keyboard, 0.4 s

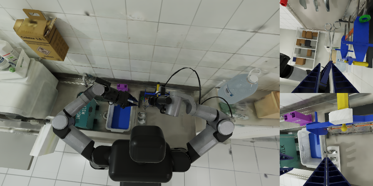R 92 919 289, -30 88 36, 92 37 -14, 4. L -15 921 286, 83 54 -17, 12 13 98, 25. Camera 1326, 1 93 37, 100 -1 0

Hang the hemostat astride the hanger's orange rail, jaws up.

R> d67 f2 i3 l9 x4 L> r1
